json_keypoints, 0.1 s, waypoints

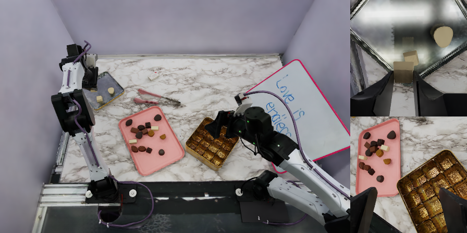R 212 -119 209, 71 55 -45, 37 -83 -43, 88. L 483 436 89, 43 3 -90, -2 -100 -4, 26. Camera -176 45 953, 50 0 -87, -1 -100 0
{"right": {"points": [127.4, -184.1, 263.4, 192.3, -73.8, 232.3, 232.0, -163.4, 186.0]}, "left": {"points": [432.0, 433.2, 197.9, 482.8, 413.4, 88.5, 483.5, 459.3, 90.2]}}

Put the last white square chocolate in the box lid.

{"right": {"points": [127.5, -184.1, 263.5, 192.4, -73.8, 232.5, 232.1, -163.5, 186.3]}, "left": {"points": [482.7, 476.0, 157.8, 532.9, 458.8, 48.7, 532.8, 494.1, 48.8]}}
